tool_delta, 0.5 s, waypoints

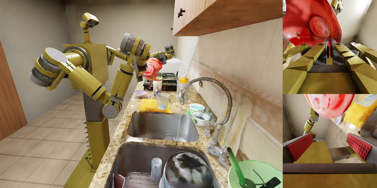R -35 162 858, -15 39 91, 26 90 -35, 81. L 55 119 976, -61 5 -79, -22 -97 10, 2. Camera 763, 0 34 94, 100 0 0

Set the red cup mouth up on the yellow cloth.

R496501497500500500502 L476426487532498447498
